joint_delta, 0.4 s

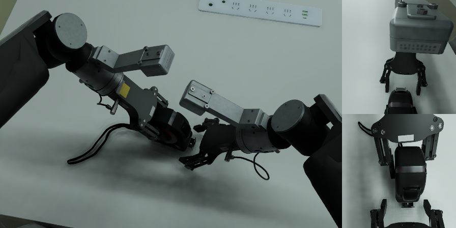R joints 45 24 -55 -69 11 30 52, 501 10 26, 15 63 -77, 97 -23 0, 68. L joints -62 28 72 -49 -23 1 -72, 517 71 62, -7 -67 -74, -99 11 -1, 42. Camera 107 -17 821, 49 9 -86, 18 -98 0

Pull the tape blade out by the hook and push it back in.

R499580540401507547553503 L501500500499500502500486
